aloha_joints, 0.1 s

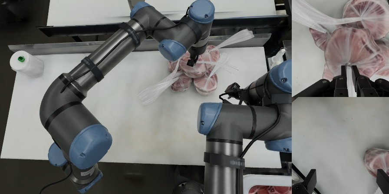R joints -76 -81 -102 -88 90 -150, 443 -328 300, -1 0 -100, 28 96 -1, 87. L joints -113 -122 -64 -86 85 -110, 590 -116 217, -6 -7 -100, 100 -7 -5, 12. Camera 230 -133 1004, 16 20 -97, 36 -92 -13
[-1.970, -2.128, -1.119, -1.498, 1.490, -1.915, 0.13, -1.318, -1.405, -1.772, -1.543, 1.569, -2.612, 0.99]

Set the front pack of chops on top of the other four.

[-1.969, -2.128, -1.129, -1.489, 1.490, -1.916, 0.00, -1.318, -1.405, -1.772, -1.543, 1.569, -2.612, 1.00]
